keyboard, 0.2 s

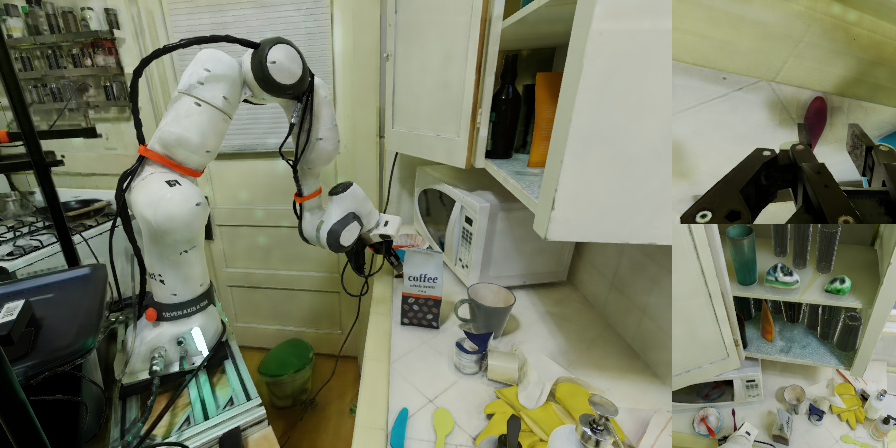R 179 503 879, 52 82 23, -22 -14 97, 34. Camera 529, -1 37 93, 100 4 0

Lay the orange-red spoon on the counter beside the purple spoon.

> d2 r28 w9 k1 q2 j1 x1
